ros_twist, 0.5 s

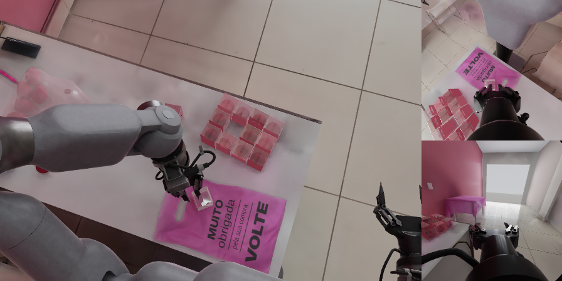R 420 -332 147, 94 23 -27, 25 -97 2, 88. L 247 120 81, -20 -28 -94, -64 76 -9, 19. Camera 104 26 1110, 28 9 -96, 32 -95 0

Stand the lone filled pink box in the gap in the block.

right_twist: {linear: {x: 0.000, y: 0.000, z: 0.000}, angular: {x: 0.00, y: 0.00, z: 0.00}}
right_gripper: {position: 0.088}
left_twist: {linear: {x: 0.073, y: 0.053, z: 0.093}, angular: {x: 0.07, y: -0.15, z: -0.19}}
left_gripper: {position: 0.020}
